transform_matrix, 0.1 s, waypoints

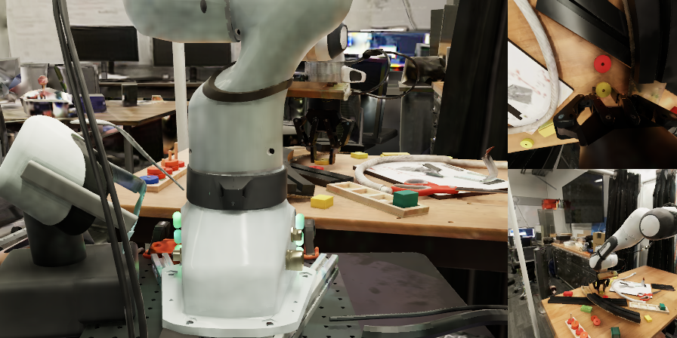R 675 -145 20, 0 0 -100, 40 92 0, 35. Camera -714 -50 274, 98 4 -20, 4 -100 0
matrix: -0.917 0.399 -0.005 0.675 0.399 0.917 0.000 -0.145 0.005 -0.002 -1.000 0.020; gripper: 0.035

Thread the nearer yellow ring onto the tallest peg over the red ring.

matrix: -0.921 0.390 -0.002 0.671 0.390 0.921 0.002 -0.134 0.002 0.001 -1.000 0.074; gripper: 0.000
